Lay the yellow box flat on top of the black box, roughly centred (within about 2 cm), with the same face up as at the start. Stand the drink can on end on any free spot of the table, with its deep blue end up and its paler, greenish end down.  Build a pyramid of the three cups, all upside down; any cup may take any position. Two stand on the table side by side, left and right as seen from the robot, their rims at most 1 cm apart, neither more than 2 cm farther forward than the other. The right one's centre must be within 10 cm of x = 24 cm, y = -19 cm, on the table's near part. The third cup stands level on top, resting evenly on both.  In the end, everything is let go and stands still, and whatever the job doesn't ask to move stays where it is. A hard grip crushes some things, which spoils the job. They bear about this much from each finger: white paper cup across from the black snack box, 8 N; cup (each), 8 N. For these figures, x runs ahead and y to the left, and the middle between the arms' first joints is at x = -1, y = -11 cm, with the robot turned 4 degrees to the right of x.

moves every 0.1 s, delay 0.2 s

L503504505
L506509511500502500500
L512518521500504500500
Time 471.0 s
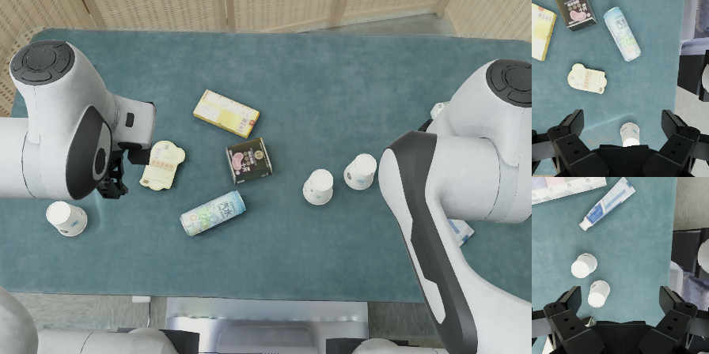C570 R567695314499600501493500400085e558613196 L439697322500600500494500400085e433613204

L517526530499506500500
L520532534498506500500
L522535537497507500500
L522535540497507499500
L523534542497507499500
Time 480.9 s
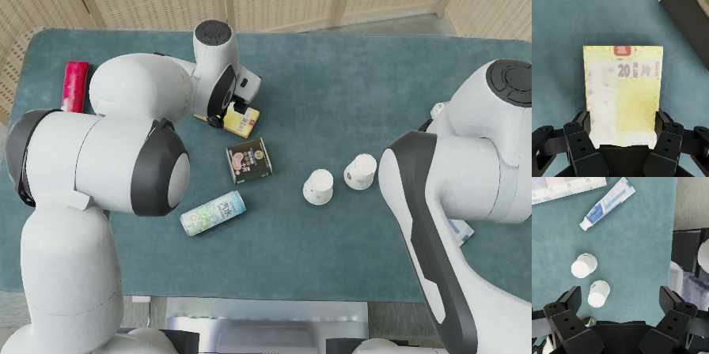C570 R567695314499600501493500400085e558613196 L477772386500600500456500410064e450634300

L510425480501496500490
L516437466501493499490
L519454453500491499490
L519471448500491499490
L519484445499491499490
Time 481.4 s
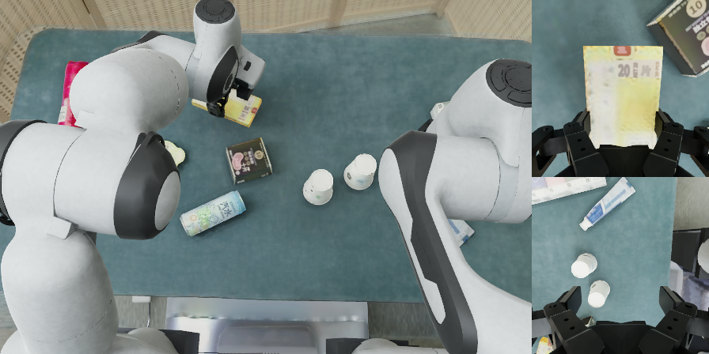C570 R567695314499600501493500400085e558613196 L480753384499600500460500408064e449625291

L519490446500490498490
L519492450501490498490
L520495452502490497490
L520498453502490497490
L518499457502491497490
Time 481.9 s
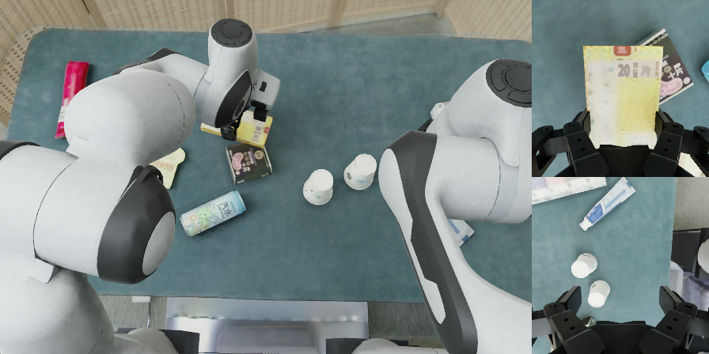C570 R567695314499600501493500400085e558613196 L486749367497600498471498404064e450617280

L513506467502493497490
L509510478502495497490
L505512486502496497490
L504510492502497497490
L504510497502498497490
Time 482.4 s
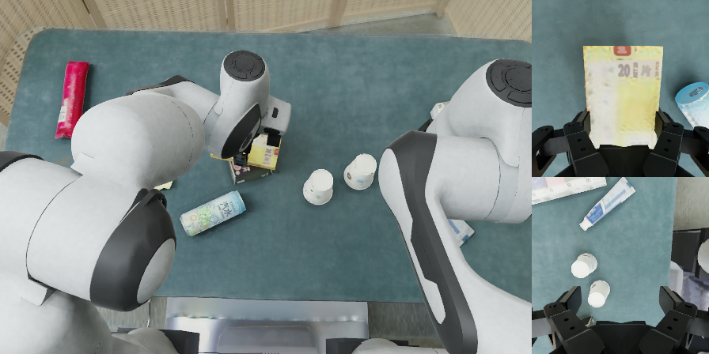C570 R567695314499600501493500400085e558613196 L490753354497600498479498402064e451615276

L504510499502499498490
L505509501
L504509501
L504508502
L503508502
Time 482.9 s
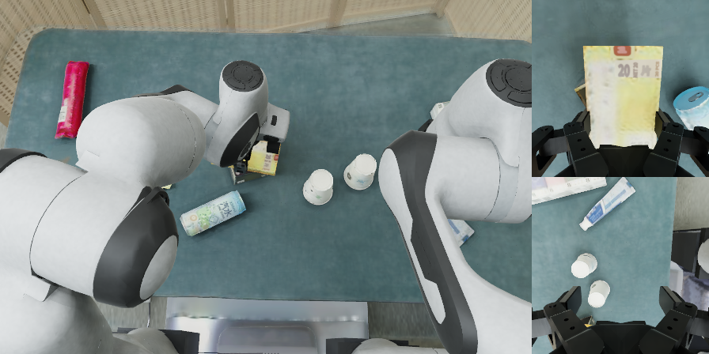C570 R567695314499600501493500400085e558613196 L490757352498600499480498402064e451615277

L503507503
L503507503
L503506503
L503504503
L502502503
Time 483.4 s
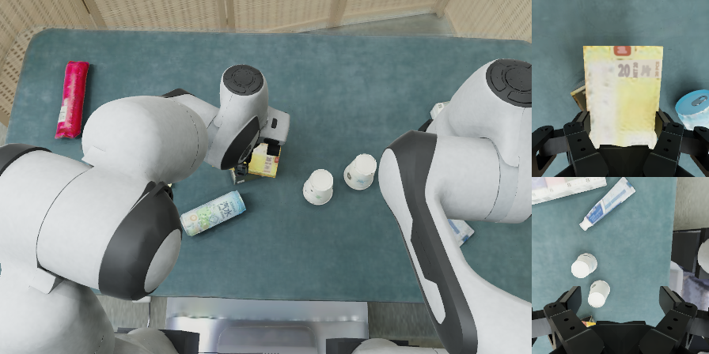C570 R567695314499600501493500400085e558613196 L491759352498600498480498402064e452617278

L502501504
L502500504
L502500503
hold
hold
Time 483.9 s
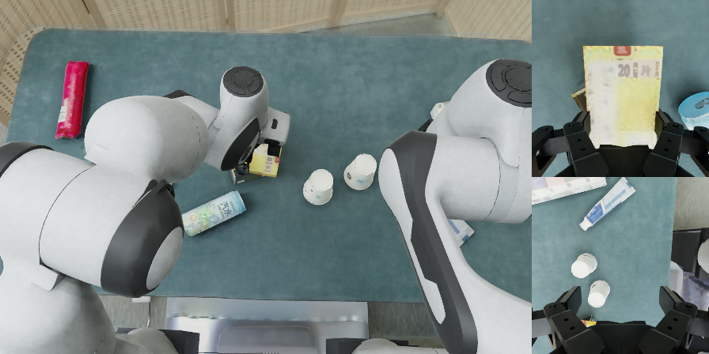C570 R567695314499600501493500400085e558613196 L491760352499600499480499402064e452617279

hold
hold
hold
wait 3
L500499500499500499521
L500499500499500499521
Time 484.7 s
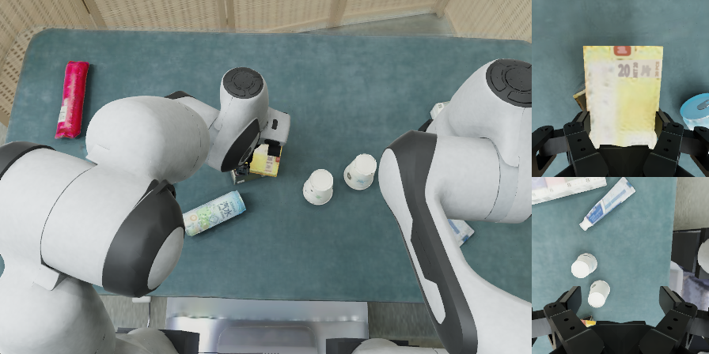C570 R567695314499600501493500400085e558613196 L491760353499600500480500402064e452617279

L500499500499500499521
L500499500499500499515
hold
hold
hold
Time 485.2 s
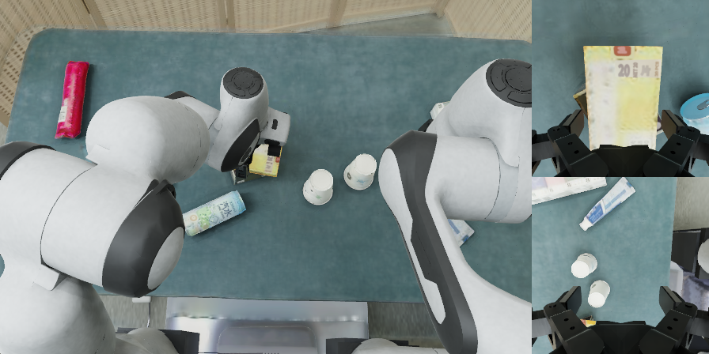C570 R567695314499600501493500400085e558613196 L491760353499600500480500402085e452617279

hold
hold
hold
hold
hold
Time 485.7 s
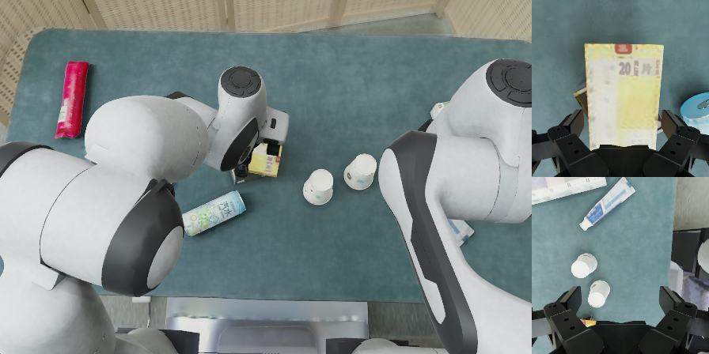C570 R567695314499600501493500400085e558613196 L491760353500600500481500402085e452617279

L500492499500500501500
L500484499
L497467492501495505500
L496452486501490508500
L494453477502484513500
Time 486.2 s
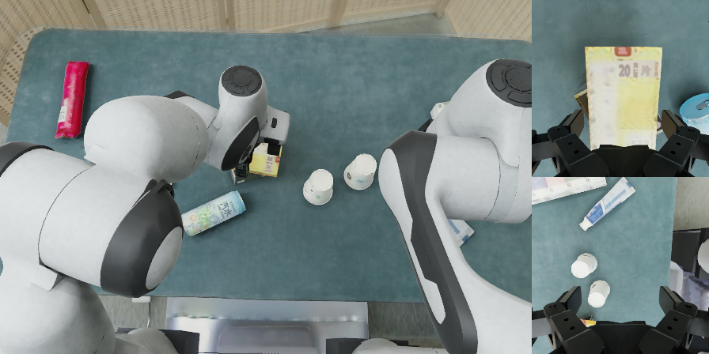C570 R567695314499600501493500400085e558613196 L491760353500600499480500402085e452617279

L491460471502481517500
L489476466502480520500
L486491465502479520500
L485500466501479520500
L484503468500479520500
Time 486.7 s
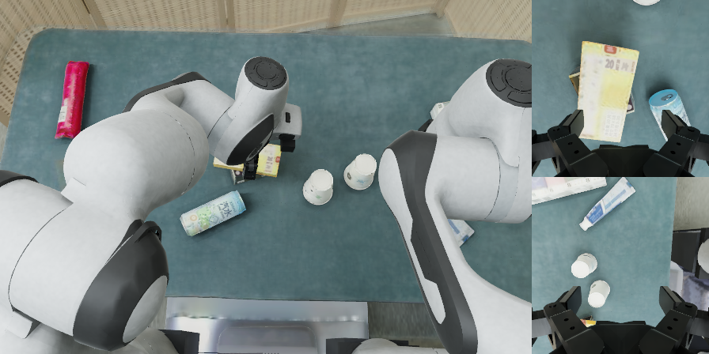C570 R567695314499600501493500400085e558613196 L491746345486599497500497400085e450611268

L483502470499479521500
L484502473499479521500
L488501485501485516500
L490503491501488514500
L490506494501489513500
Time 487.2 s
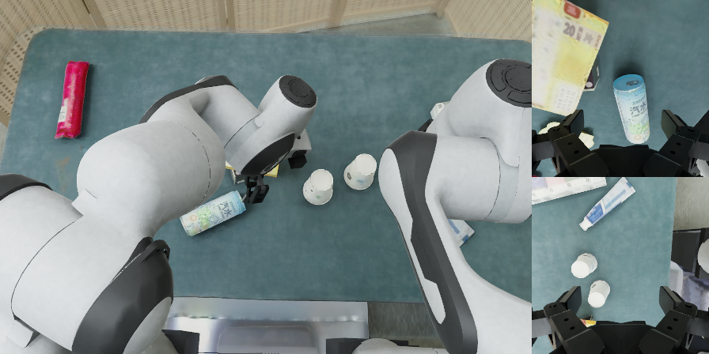C570 R567695314499600501493500400085e558613196 L487746330467593485527494404085e452611266

L489508494501489513500
L491508496501491511500
L492509499501494509500
L493510501502496507500
L493510503503497507500
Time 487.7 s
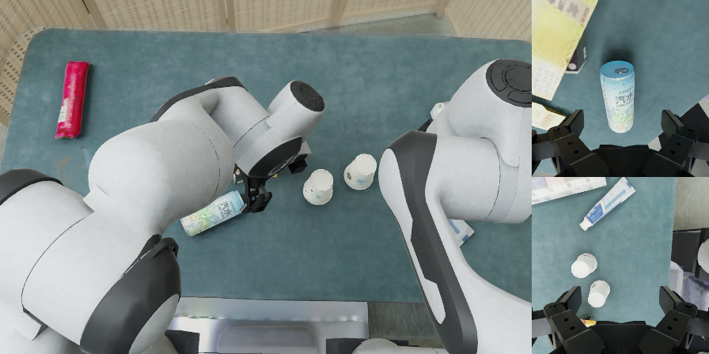C570 R567695314499600501493500400085e558613196 L484747325460589478539495408085e454612267

L492510503503497506500
L491510503503498506500
L492509504503498505500
L493507505503499505500
L493505506504499505500
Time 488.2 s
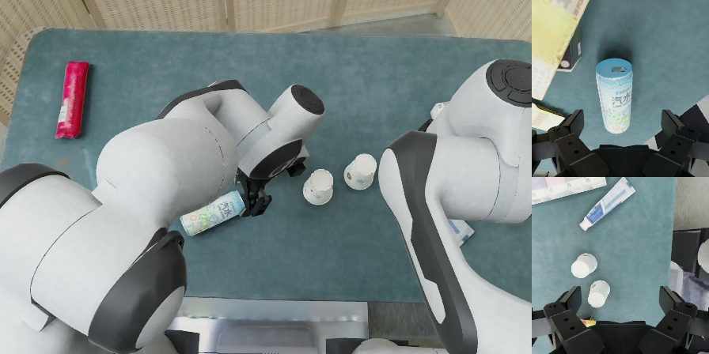C570 R567695314499600501493500400085e558613196 L483749323458588476542495409085e455613269

L494504506504499505500
L494504506504499505500
L494503506504499505500
L495503506504500504500
L497503505503500503500
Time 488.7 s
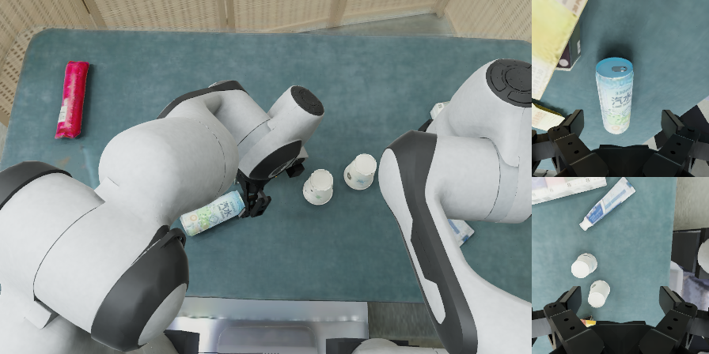C570 R567695314499600501493500400085e558613196 L482750323457587476543496410085e456613269

L500502503
L501501503
L501500502
L501500502
hold
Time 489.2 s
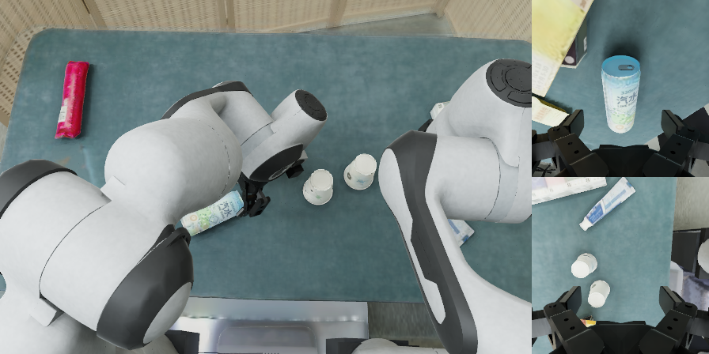C570 R567695314499600501493500400085e558613196 L481751324454586478543500410085e457614270

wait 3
L498505499
L495510497
L489521494
L484529491
L484528490
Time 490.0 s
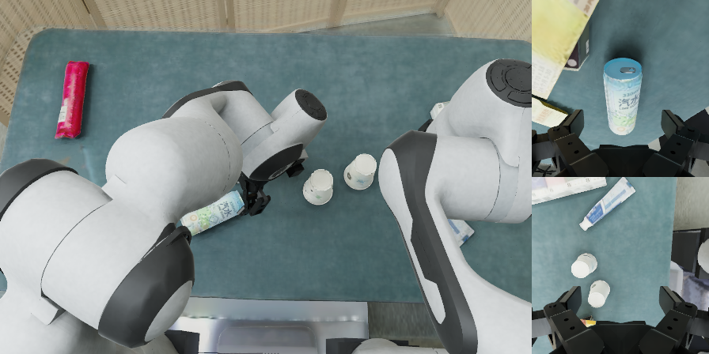C570 R567695314499600501493500400085e558613196 L482752325454586479543501410085e457614271

L484526489
L486521490
L488517492
L489514493
L490512494
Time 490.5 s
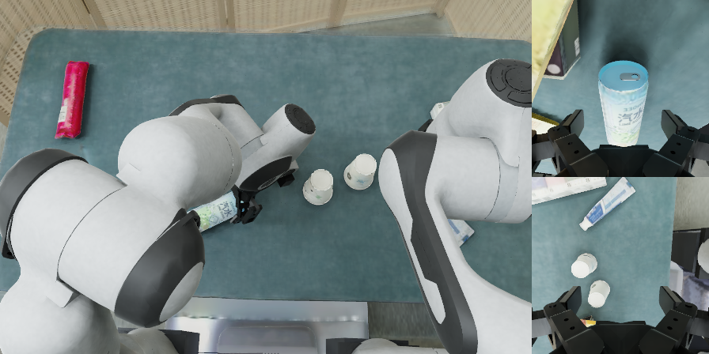C570 R567695314499600501493500400085e558613196 L477762323454586479542500409085e459616274

L491510494
L492509495
L492508495
L492508495
L492508495
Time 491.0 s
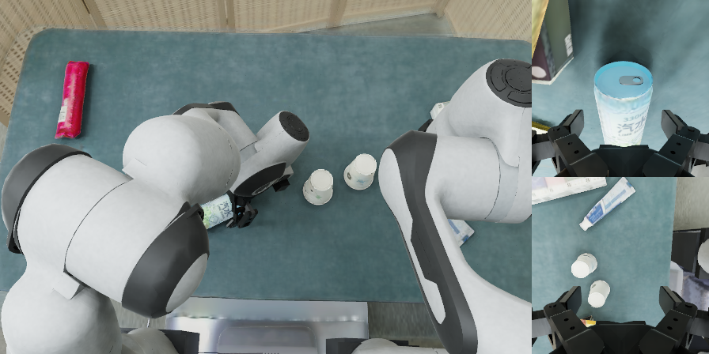C570 R567695314499600501493500400085e558613196 L475766322454586479542500409085e459618276

L493505495
L495503496
L496501496
L496500497
L496500497
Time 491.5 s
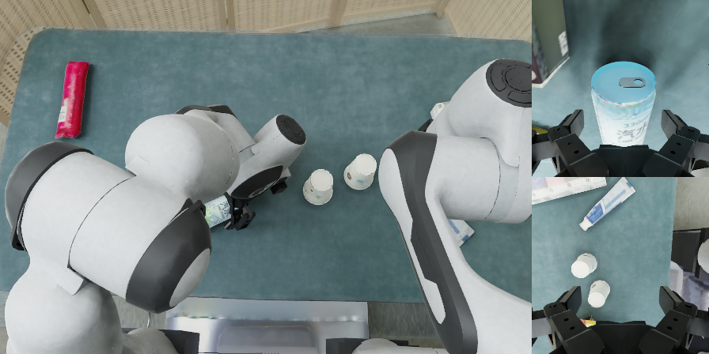C570 R567695314499600501493500400085e558613196 L474768321454586479542500409085e460618277

L496500497
L498499497
L499499498
L501498498
L502497499
L502497499
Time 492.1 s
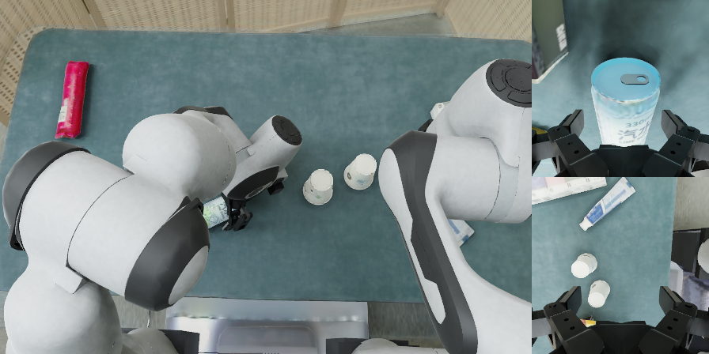C570 R567695314499600501493500400085e558613196 L472769321454586478543500410085e459618278

L501497500
L500497500
L499497500
L499498500
L499499499
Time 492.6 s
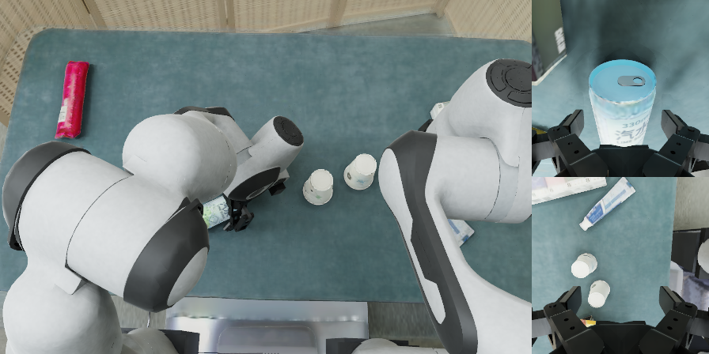C570 R567695314499600501493500400085e558613196 L473768321455586479543500410085e459618277

hold
hold
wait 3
L500500500499500500460
L500500500499500500460
L500500500499500500460
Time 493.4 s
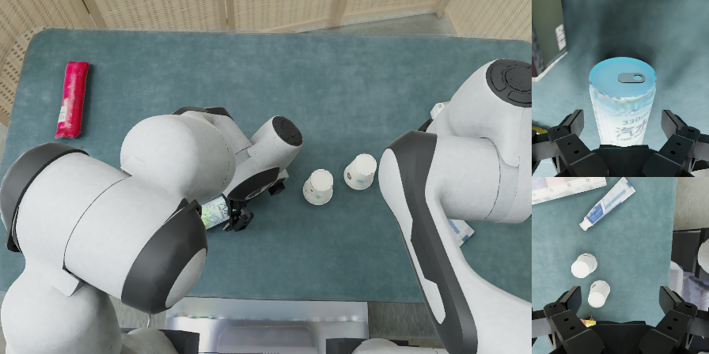C570 R567695314499600501493500400085e558613196 L473768321455587479543500410084e459618277

L500500500499500500460
L500500500499500500460
L500500500499500500460
L500500500499500500460
L500500500499500500460
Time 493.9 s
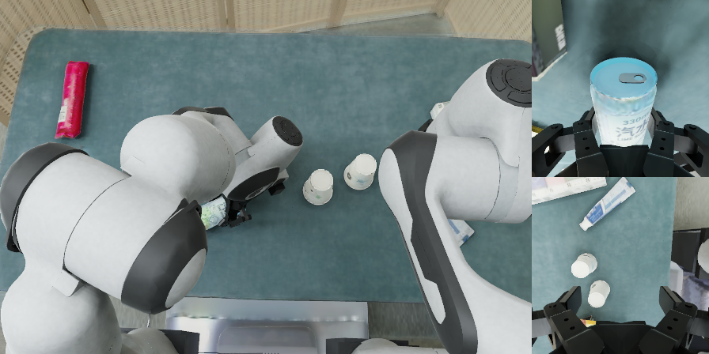C570 R567695314499600501493500400085e558613196 L473768321455587479543500410052e459618277

hold
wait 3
L501493501
L501485501
L502465504501500498490
L503446507502500496490
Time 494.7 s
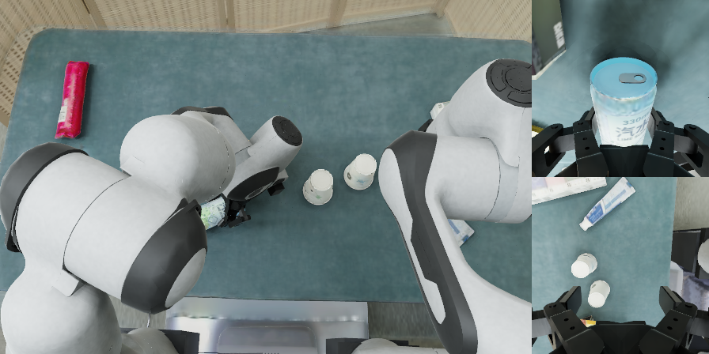C570 R567695314499600501493500400085e558613196 L472768320454586478543500409052e458617276

L503429513505499492490
L503420518507499488490
L502422525509499483490
L501430529511499479490
L499445531512499477490
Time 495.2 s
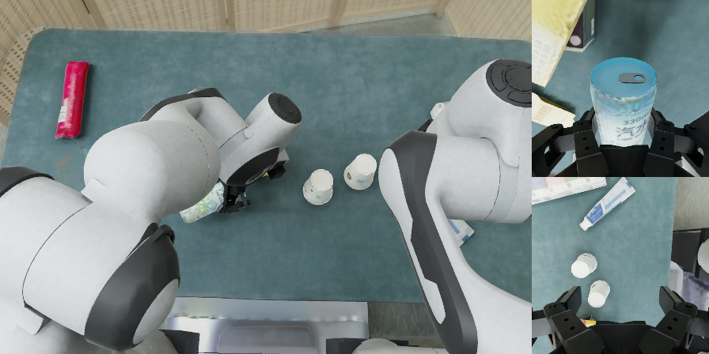C570 R567695314499600501493500400085e558613196 L474751326459589481542500409052e452612267

L499459533513499476490
L500473536514499475490
L502482538514499475490
L503488539514499475490
L503490540514499476490
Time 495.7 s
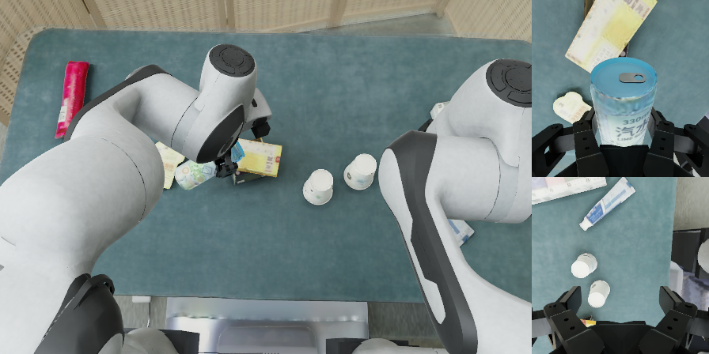C570 R567695314499600501493500400085e558613196 L474732340486599492542499409052e441606253

L503492541514499476490
L503493542515499476490
L502496544515498477490
L501500546515498478490
L500502548514498479490
